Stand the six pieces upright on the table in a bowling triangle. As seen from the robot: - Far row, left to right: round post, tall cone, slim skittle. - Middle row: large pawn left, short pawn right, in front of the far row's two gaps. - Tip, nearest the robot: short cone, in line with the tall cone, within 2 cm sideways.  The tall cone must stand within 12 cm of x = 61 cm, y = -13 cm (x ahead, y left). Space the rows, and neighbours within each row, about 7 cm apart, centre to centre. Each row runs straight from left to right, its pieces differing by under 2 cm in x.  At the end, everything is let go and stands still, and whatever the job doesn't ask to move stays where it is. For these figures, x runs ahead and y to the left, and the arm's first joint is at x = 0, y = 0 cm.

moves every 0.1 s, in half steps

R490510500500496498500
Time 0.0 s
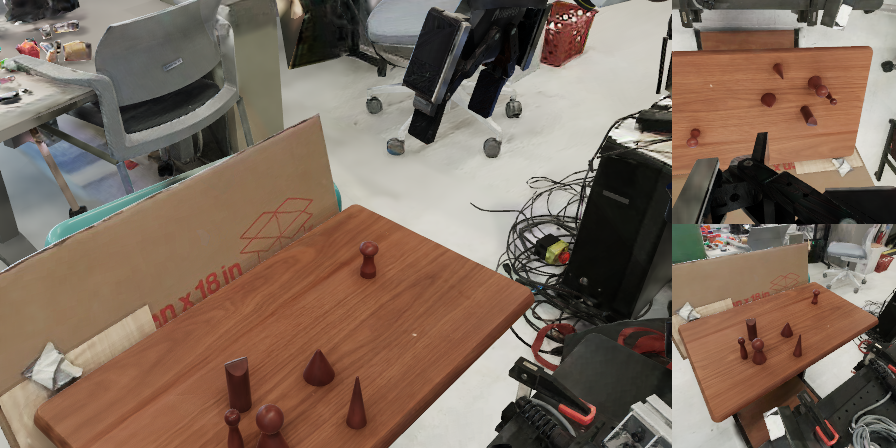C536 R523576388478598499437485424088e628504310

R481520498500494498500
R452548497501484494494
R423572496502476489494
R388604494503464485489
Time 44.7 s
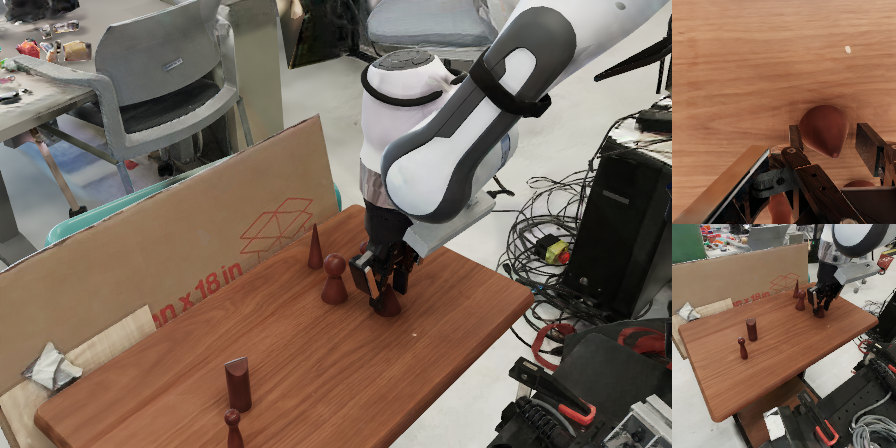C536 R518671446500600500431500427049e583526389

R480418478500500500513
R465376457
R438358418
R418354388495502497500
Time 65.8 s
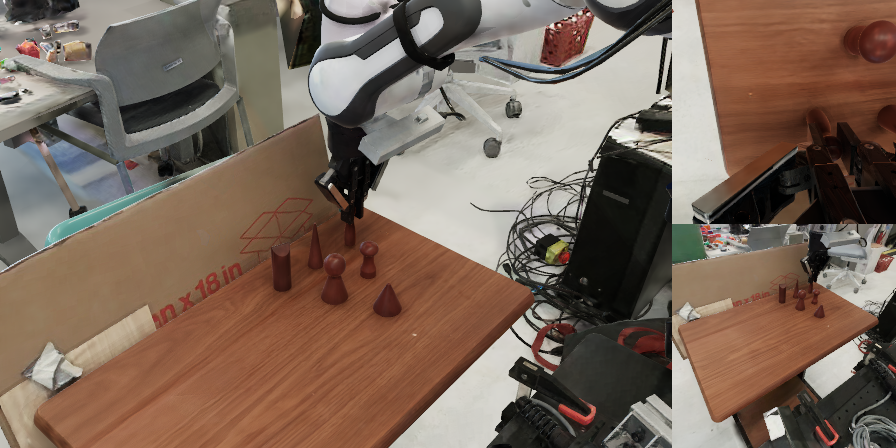C536 R506662482500600500431500428021e572543397

R500482498500500500528
R500466498500500500519
R499418496498500500540
R501374494498500500540
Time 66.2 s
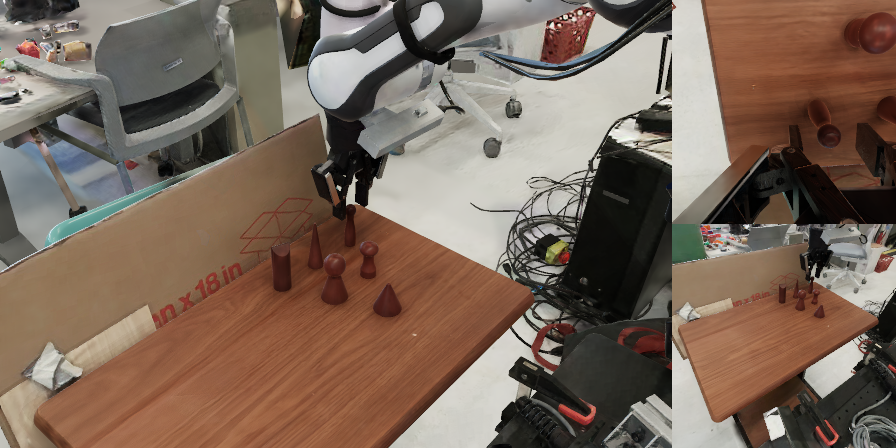C536 R506658484499600502431501428049e572542396

R505354486496500499540
R508350482494500499534
R511394477492500500525
R510442473492500500516
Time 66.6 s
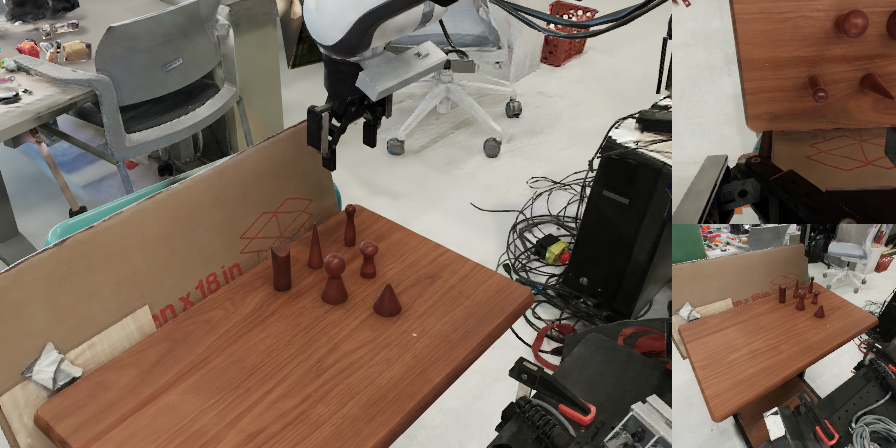C536 R505639485501600504431503428085e574534392

R508480473490500500507
R506500472490500502500
R506502474490500502500
R504500474490500502500
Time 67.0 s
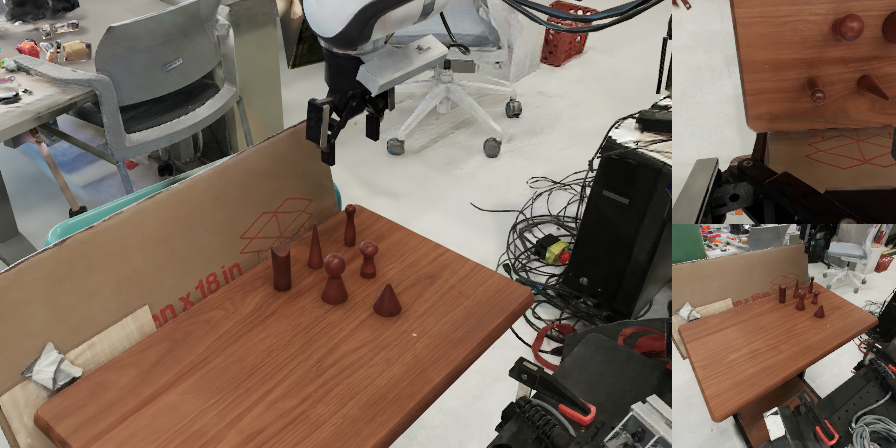C536 R506638484501600503431503428088e574533392

R505498478492500502500
R505494485494498501500
R504492491
R505492495
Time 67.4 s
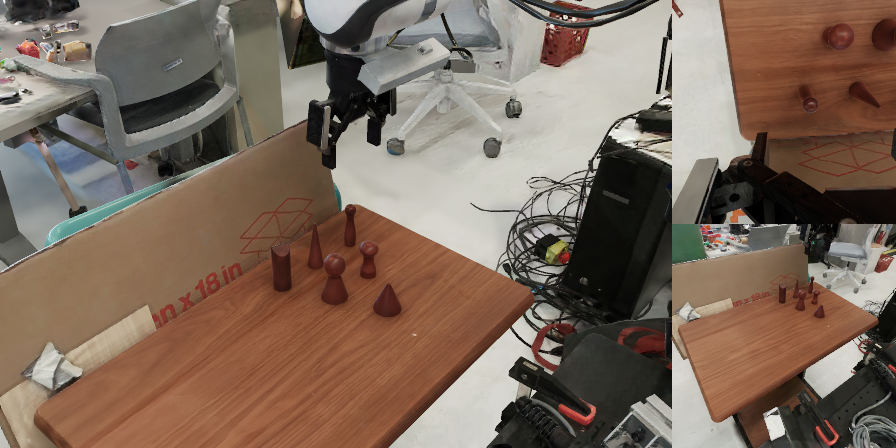C536 R506638482500600500430500428088e575533392

R503494497
hold
hold
hold
